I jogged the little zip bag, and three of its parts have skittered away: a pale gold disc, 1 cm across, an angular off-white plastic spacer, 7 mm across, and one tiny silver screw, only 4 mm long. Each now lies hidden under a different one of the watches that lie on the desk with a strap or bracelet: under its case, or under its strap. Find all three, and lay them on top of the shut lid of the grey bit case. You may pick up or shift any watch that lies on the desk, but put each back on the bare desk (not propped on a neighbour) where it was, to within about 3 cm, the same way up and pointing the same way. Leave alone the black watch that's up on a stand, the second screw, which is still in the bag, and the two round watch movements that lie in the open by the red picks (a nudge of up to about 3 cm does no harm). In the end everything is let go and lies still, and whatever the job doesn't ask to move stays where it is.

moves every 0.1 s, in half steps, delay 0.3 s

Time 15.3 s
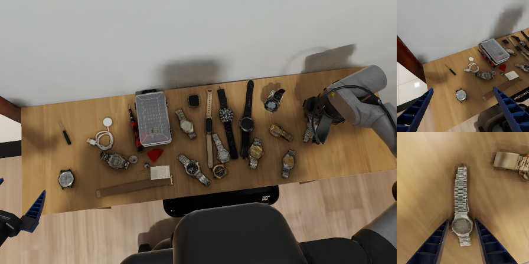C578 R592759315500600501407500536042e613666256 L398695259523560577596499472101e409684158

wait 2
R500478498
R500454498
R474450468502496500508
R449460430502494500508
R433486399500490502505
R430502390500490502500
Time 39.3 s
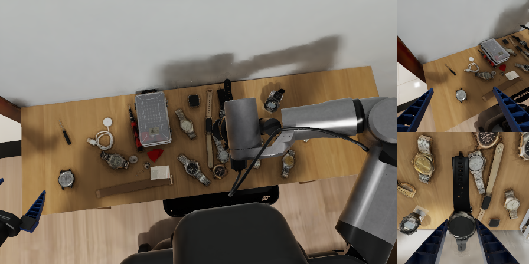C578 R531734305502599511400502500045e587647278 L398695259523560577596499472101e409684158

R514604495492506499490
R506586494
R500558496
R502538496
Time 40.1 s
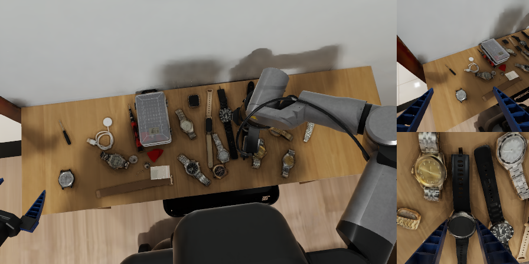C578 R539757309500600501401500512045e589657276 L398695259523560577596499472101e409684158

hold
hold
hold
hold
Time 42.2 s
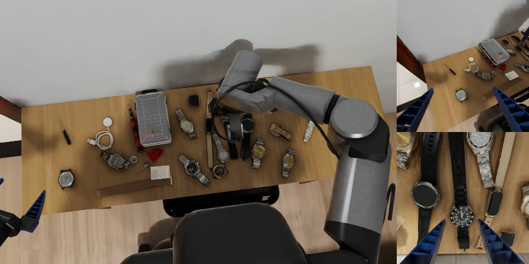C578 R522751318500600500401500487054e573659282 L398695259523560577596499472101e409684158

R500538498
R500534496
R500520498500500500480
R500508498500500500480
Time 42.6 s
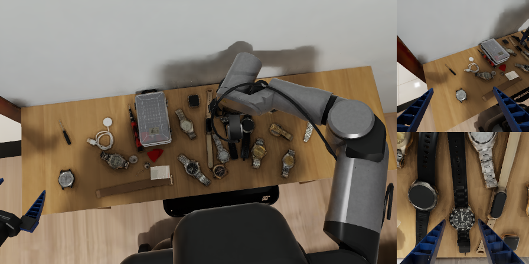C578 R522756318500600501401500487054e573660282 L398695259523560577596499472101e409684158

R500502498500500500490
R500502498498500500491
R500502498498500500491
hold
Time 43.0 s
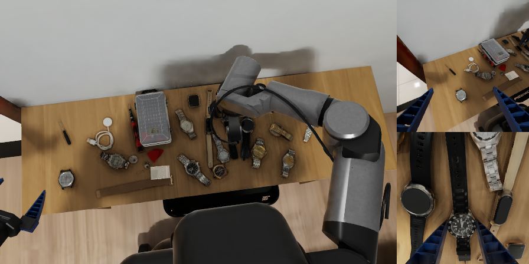C578 R522758318500600501401500487044e572662281 L398695259523560577596499472101e409684158

hold
hold
R500480500
R500456500
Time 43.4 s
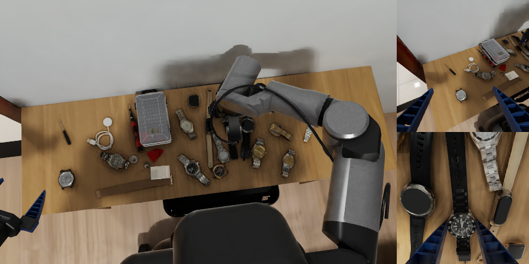C578 R522758318500600500401500487044e572661281 L398695259523560577596499472101e409684158

R498424504
R498404506
R520410505502510502490
R542424505504520502490
R566458503502528500490
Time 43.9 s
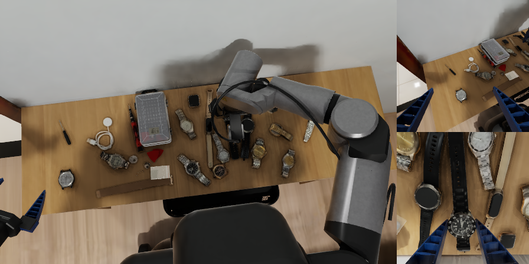C578 R523746317500600499401500487044e576656281 L398695259523560577596499472101e409684158

R574482500500534500490e556470478
R562496497500528500490e544476481
R546498501502518500490
R520496502500508500490
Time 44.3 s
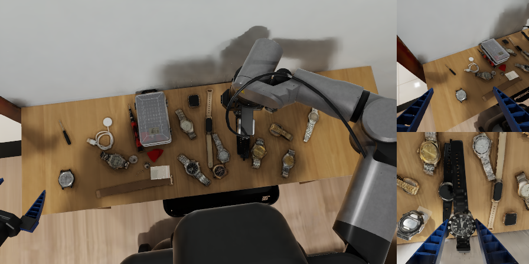C578 R534737317500600500400500507044e584649279 L398695259523560577596499472101e409684158

R508498501
hold
hold
hold
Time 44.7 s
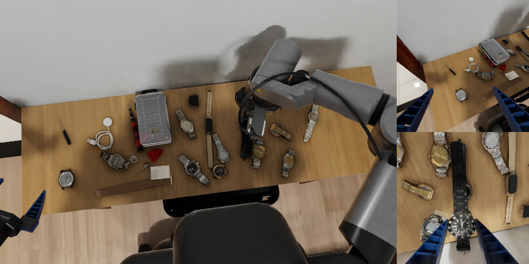C578 R540737317500600500401500515044e588647277 L398695259523560577596499472101e409684158

R478502500500490500490
R458504503500480500490
R426510502500466502490
R405514505500458500490
R428546503500472500490
R464576503502488502490
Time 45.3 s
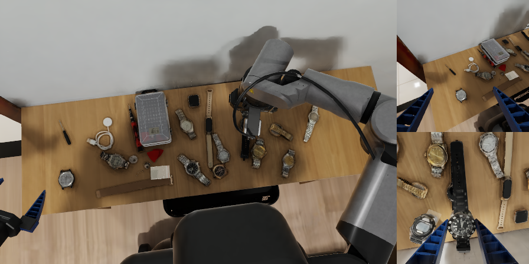C578 R530739317500600500400500496044e581650280 L398695259523560577596499472101e409684158

R496580498
R500566494
R500544498
R500530498
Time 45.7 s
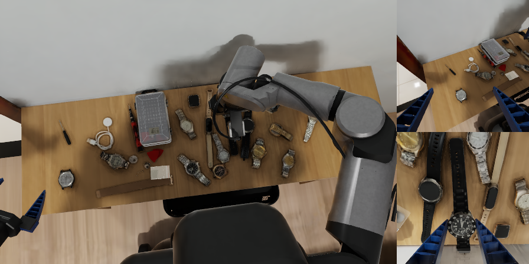C578 R522750318499600501401499486044e574655282 L398695259523560577596499472101e409684158

R500522500
R500520500
R500512500500500500514
R500504500500500500509
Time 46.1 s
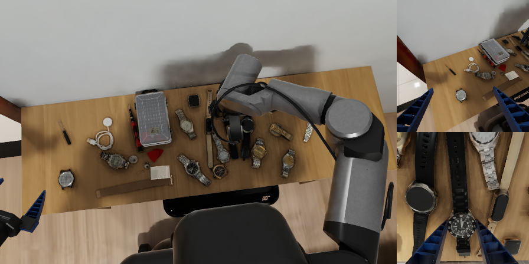C578 R522757318499600500401500487044e572660282 L398695259523560577596499472101e409684158

hold
hold
hold
hold
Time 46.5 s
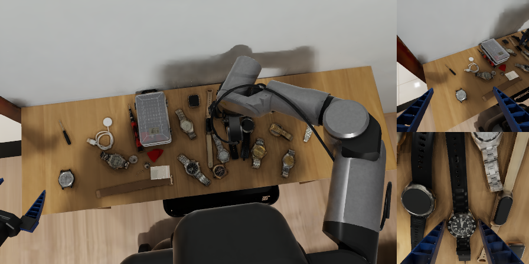C578 R522758318500600500401500487053e572660282 L398695259523560577596499472101e409684158

R498480500
R500458500
R498424498500498500473
R497404492500496500473
R484452451502486500485
R475512412502474500500
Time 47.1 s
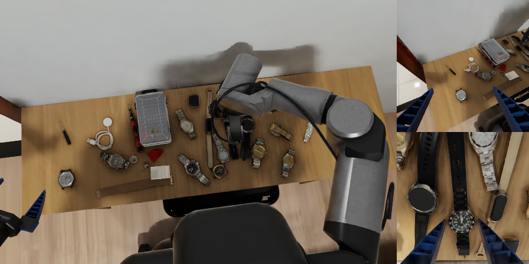C578 R523751316500600499401500486040e573657282 L398695259523560577596499472101e409684158

R476536398498472500500
R485532413498478500500
R489522437500484500500
R491518453500488500500
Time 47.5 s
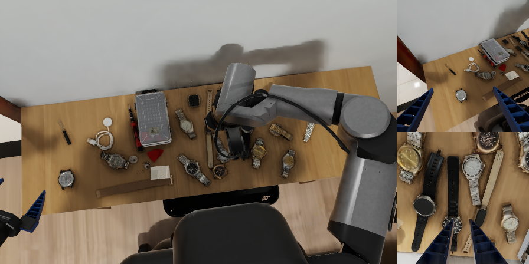C578 R518748302500600500404500472026e576653281 L398695259523560577596499472101e409684158

R494508475500494500500
R499502490
hold
hold
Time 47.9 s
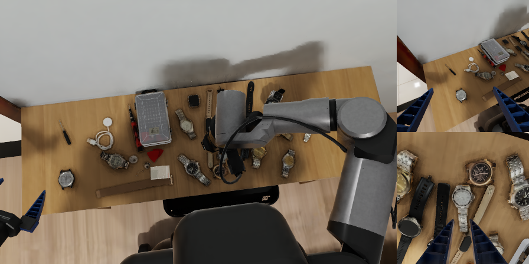C578 R516752293500600500407500463026e576654281 L398695259523560577596499472101e409684158

R500506500
R502512500
R502526498
R500536500
R500530498
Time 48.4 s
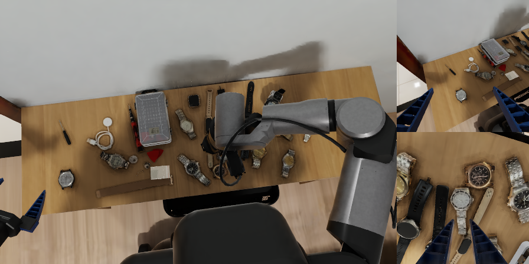C578 R516753293500600501407500463026e576656281 L398695259523560577596499472101e409684158

R502518498
R500508498498498500483
R500504500498498500483
R500502500500500500491
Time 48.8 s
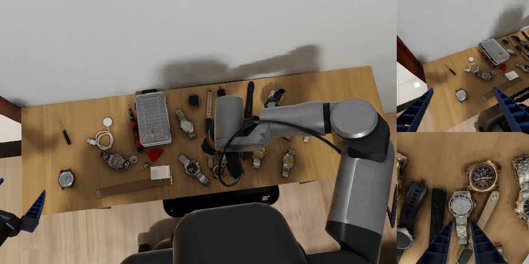C578 R516758293500600501407500463026e575658281 L398695259523560577596499472101e409684158

R500502500500500500492
R500502500500500500492
hold
R502484500
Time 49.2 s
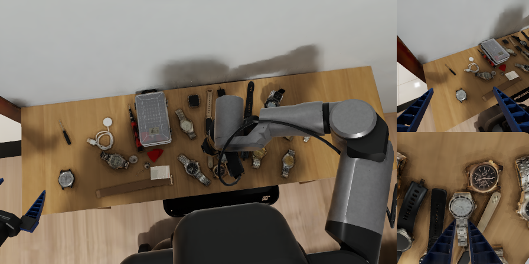C578 R516758293500600500407500463018e575658281 L398695259523560577596499472101e409684158

R506464502
R530468526
R551482546
R549494540
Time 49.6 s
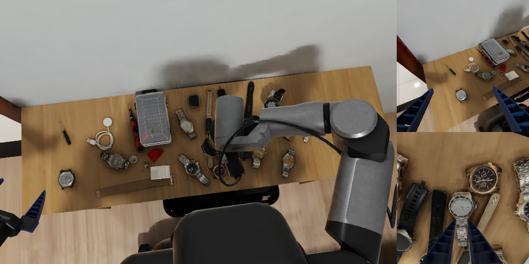C578 R517756292500600499407500463018e576657281 L398695259523560577596499472101e409684158

R534496527
R515498513
R506498506
hold
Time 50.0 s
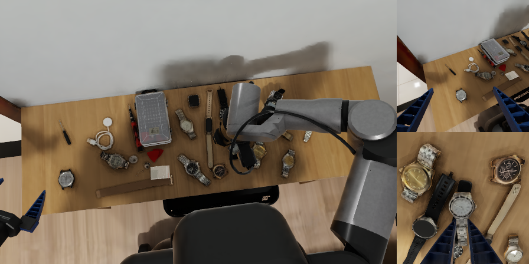C578 R526754299500600500408500462018e582655280 L398695259523560577596499472101e409684158

R500496502
R498496502
R498496502
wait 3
R481502489500504500490
R462504475500508500490
R454506466500508500490
R458508469500508500490
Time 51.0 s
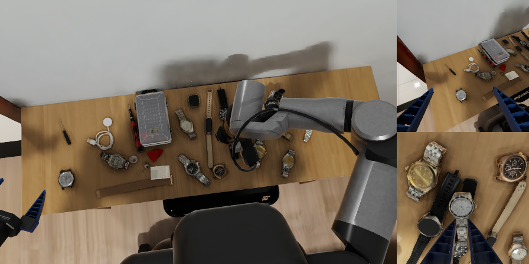C578 R525754299500600500406500465018e581655280 L398695259523560577596499472101e409684158

R475514482
R491518491
R500520498
R500520496
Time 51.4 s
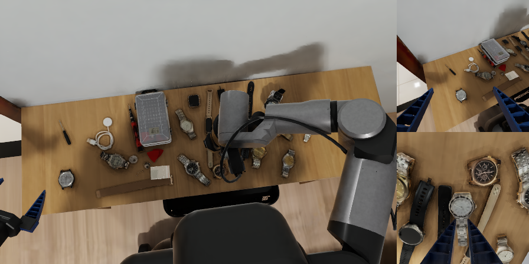C578 R517755294499600500405499469018e577657281 L398695259523560577596499472101e409684158

R502514498500500500514
R500508498500500500509
R500504498500500498505
R502504498
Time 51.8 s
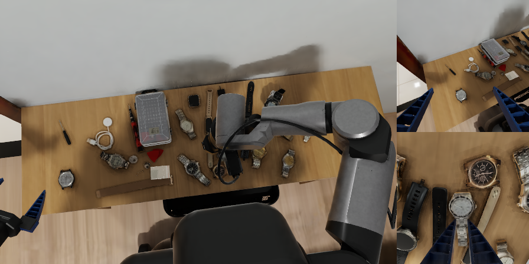C578 R517758294499600500405500469021e575658281 L398695259523560577596499472101e409684158

R502504498
hold
hold
hold
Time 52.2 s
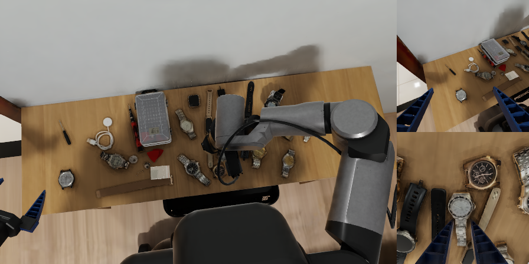C578 R517759294500600500405500469027e575658281 L398695259523560577596499472101e409684158

hold
R500484500
R500466500
R484460527500514502500
R472464552500528502500
R463480563502534502509
R461494563502536500509
R470500548500528500505
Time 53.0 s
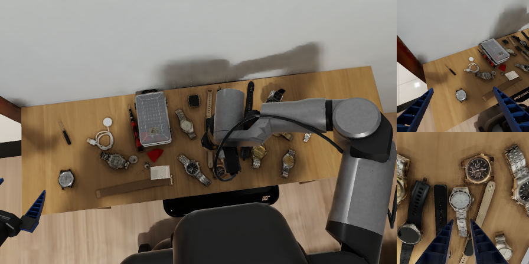C578 R515752298500600499402500479027e573656282 L398695259523560577596499472101e409684158

R477498536500518502500
R489498517500508500500
R494498506
R496498500
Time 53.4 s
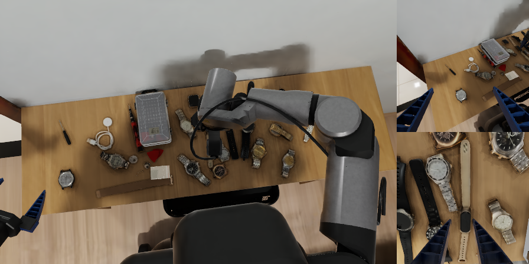C578 R509752308500600500400500500035e566657283 L398695259523560577596499472101e409684158

hold
hold
R498518500
R498536500
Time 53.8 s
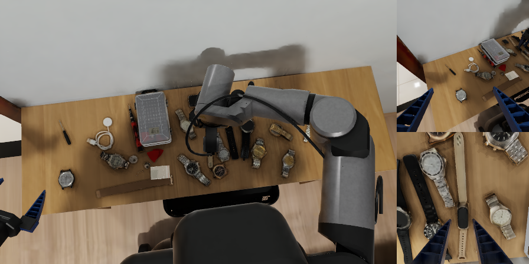C578 R508752309500600500400500500035e564659283 L398695259523560577596499472101e409684158

R500538498
R500530498
R500516500500500502475
R500508498500500502475
R502502500500500500486
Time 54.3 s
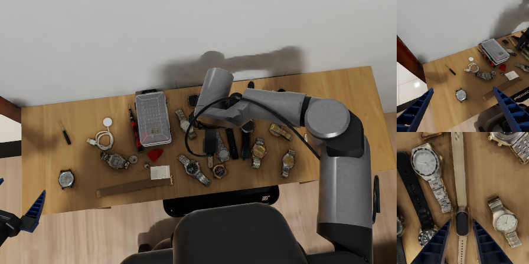C578 R508758309500600500400500501035e563661283 L398695259523560577596499472101e409684158

R502502500500500500490
R500502500500500500490
R500502500500500500490
R500480500
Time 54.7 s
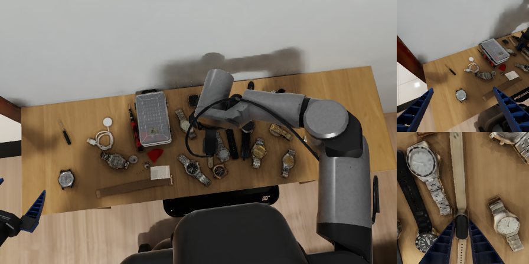C578 R508758309500600500400500500021e563661283 L398695259523560577596499472101e409684158

R500460500
R480432500504490500490
R464416497508482501490
R440428492514472501490
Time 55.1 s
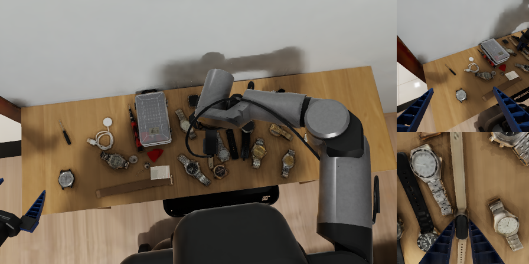C578 R509755309500600500400500500021e563659283 L398695259523560577596499472101e409684158

R430448491518464499490
R439470485512470499490
R459480491508480499490
R480490497506490498490e480482498
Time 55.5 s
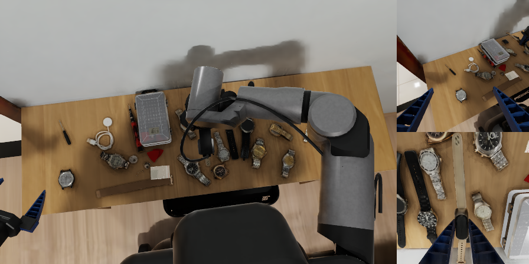C578 R498742307500600508402501482021e560652283 L398695259523560577596499472101e409684158

R492494497e490484499
R500498502
hold
hold
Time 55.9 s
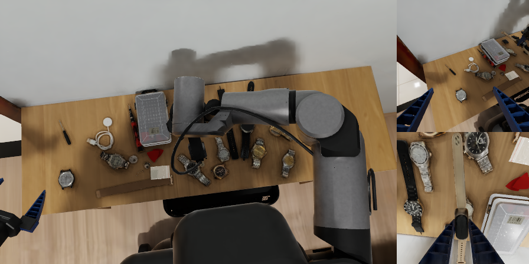C578 R493740306500599512404503473021e555650283 L398695259523560577596499472101e409684158

hold
R514510503496508502490
R530524506492516501490
R555546512488530501490
R569560515484540503490
R561560513486532501490
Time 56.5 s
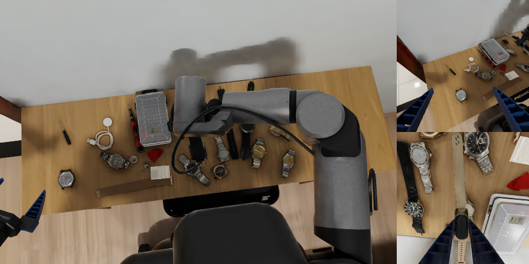C578 R496742307500600510402502478021e557651283 L398695259523560577596499472101e409684158

R543556509490522499490
R520542502494510500490
R508530499
R500522498
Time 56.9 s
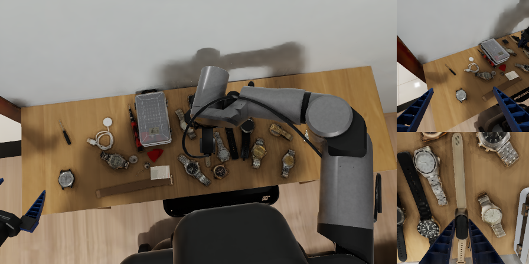C578 R507753309500600501400500500021e562657283 L398695259523560577596499472101e409684158

R502520498
R500512498500500500514
R500506500500500500509
hold
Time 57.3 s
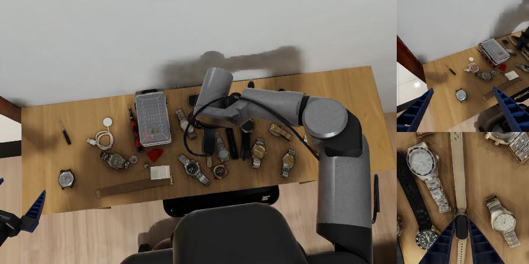C578 R508758309500600500400500501021e562660283 L398695259523560577596499472101e409684158

hold
hold
hold
R500482498
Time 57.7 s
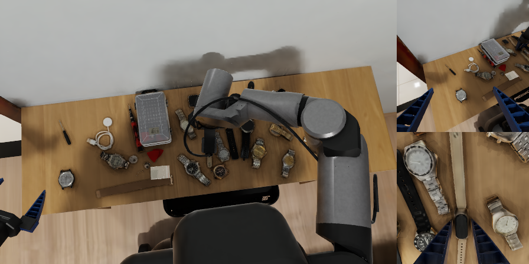C578 R508758309500600500400500501030e562660283 L398695259523560577596499472101e409684158

R500460500
R486458467502474500530
R473466434502446500530
R463484401498424500517
R464494395500418500500
R465502399500424500500
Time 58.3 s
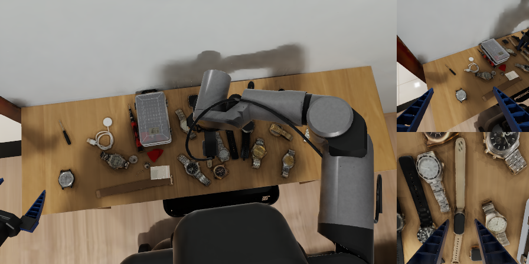C578 R504752302500600500402500481057e562657283 L398695259523560577596499472101e409684158

R467500409500432500500
R475500434500450500500
R482500450500464500500
R492500477502482498500
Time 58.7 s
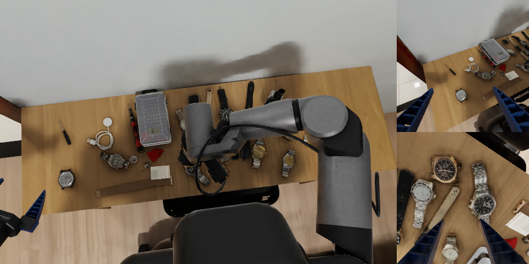C578 R497752282500600500427500432059e559655283 L398695259523560577596499472101e409684158

R499498492
hold
hold
hold
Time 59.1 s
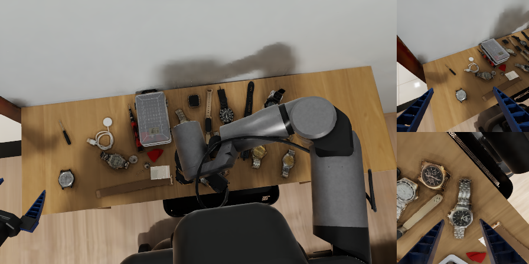C578 R495752275500600500439500421059e555655283 L398695259523560577596499472101e409684158

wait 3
R500516502
R500532502
R500536496
R500532494
R498520496498500502474
R498508496498500502474
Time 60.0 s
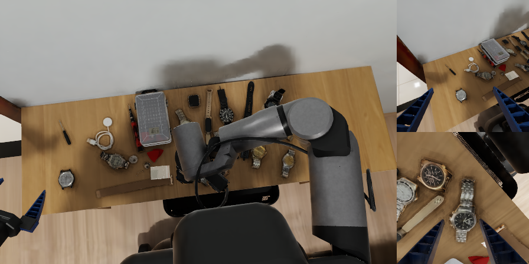C578 R495756276500600501439501421059e555657283 L398695259523560577596499472101e409684158

R498502498500500500486
R498502500500500500490
R498502500500500500490
R498502500500500500490
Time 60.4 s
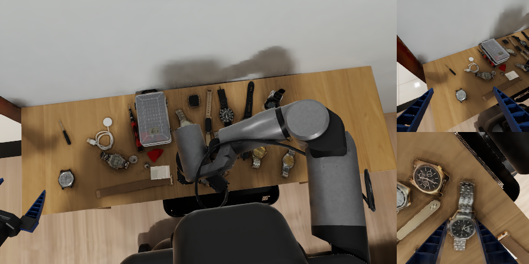C578 R495758276500600500439500421044e554659283 L398695259523560577596499472101e409684158

R482486497
R466472495
R436472493
R416482492
R429488491
R450492494
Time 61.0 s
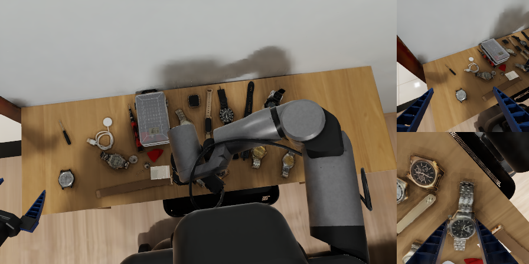C578 R487755275501600500438501421044e548658282 L398695259523560577596499472101e409684158

R476496498
R488498497
R496498500
R498498498
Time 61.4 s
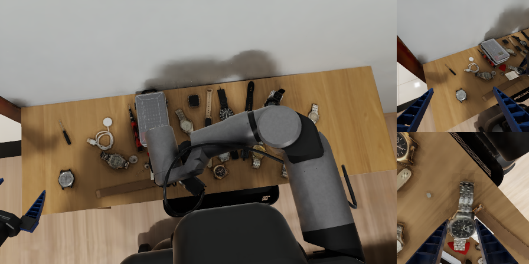C578 R479754274500600500439500421044e540659280 L398695259523560577596499472101e409684158

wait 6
R522486504500506500490 L516522505493508514500
R545474509500514500490 L533544513486518527500
R583464520500524500490 L559572520475534542500e458438505
R609458522500532500490 L574594526468546552500e430410527
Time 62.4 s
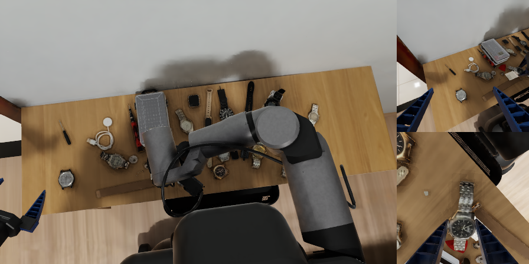C578 R480753273500600500437500422044e544657281 L399697260522562575596502471101e407682159

R620456525502534500490 L587608521462554551500
R621456523502534500490 L589606523460558549500
R621456523500534500490 L598592525465562541500
R621456523500534500490 L607582522469564536500
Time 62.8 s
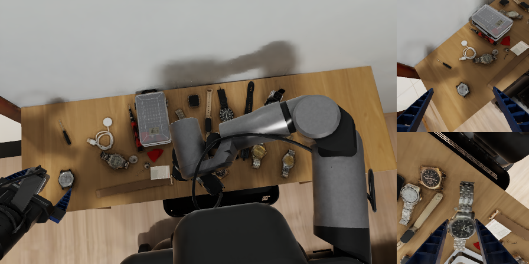C578 R500745277500600501422500437044e562650283 L412715265515583554578524442101e396669169

R617458523500534500490 L609566516478560532500e487512706
R613460521500534500490 L617564521479564535500e526610709
R589468519500526500490 L646560527481572533500e559628729
R569476513500520500490 L672552533484582531500e589580751
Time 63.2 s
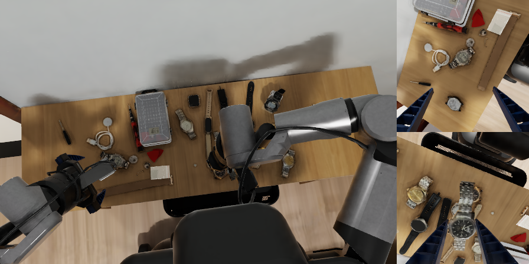C578 R525735282500600500409500458044e585642277 L430730269512594531546523414101e384658200

R536488507500510502490 L676546531486586529460e616532747
R512498501 L664542528488582527460e636502719
L647538525490572523460e644496669
L627534522491558515460
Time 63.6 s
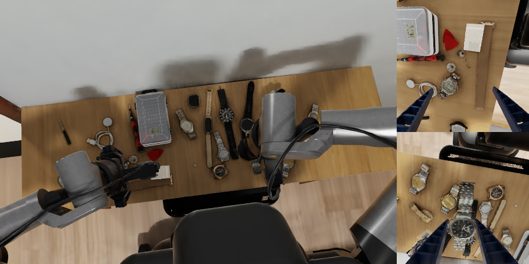C578 R539730285500600501404500472044e599638270 L456741272509598516507516402087e395671231

L613534517487548509463
L607532514487544507480
Re494488502 L581524512492534505494e595484541
Re494486502 L562518509494526504500e572472531
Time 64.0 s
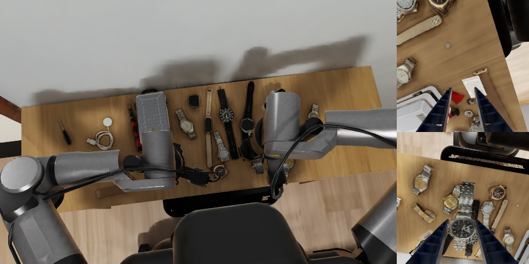C578 R539730285500600500404500471044e600637269 L487750277502600504456505410021e423672261

L527508510498514504500
L510502503
hold
hold
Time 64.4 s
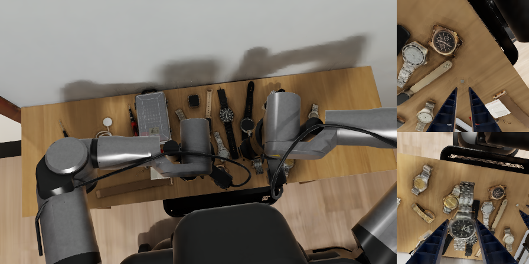C578 R539730285500600500404500472044e599636269 L497753278500600500443500418018e436671267

hold
hold
hold
hold
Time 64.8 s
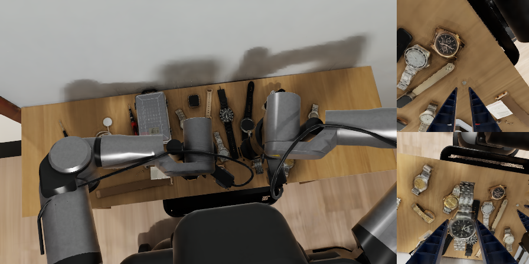C578 R539730285500600500404500472044e599636269 L497753278500600500443500418018e437671267

L496516498
L494532498
L496534496
L500526496e506480506
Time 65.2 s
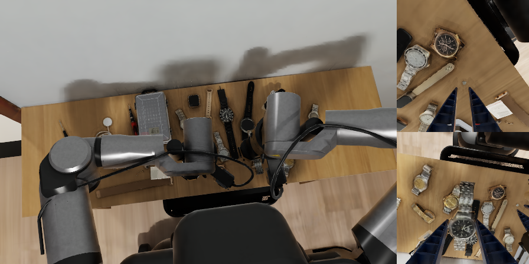C578 R539730285500600500404500472044e599636269 L497755278499600500443500418018e437671267

L502516498e507466513
L496506506
L496504504502498500495
L496504504500498500495
